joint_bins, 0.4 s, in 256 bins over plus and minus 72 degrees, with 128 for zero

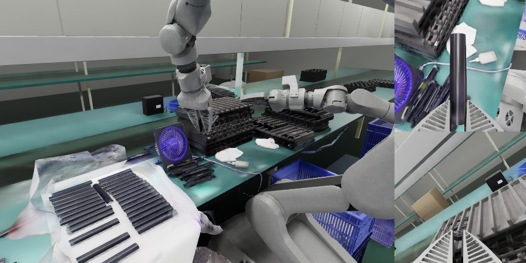R joints -107 -15 -22 -131 44 -12 -19, 541 -9 251, 93 34 -12, 20 -77 -61, 11. L joints -48 72 150 -108 -54 29 -44, 486 264 198, 15 -40 -91, -93 -36 1, 19. Camera -94 782 490, 71 -60 -36, -64 -77 0

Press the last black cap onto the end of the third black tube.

124 129 132 127 152 126 137 12 137 112 108 127 92 139 151 27
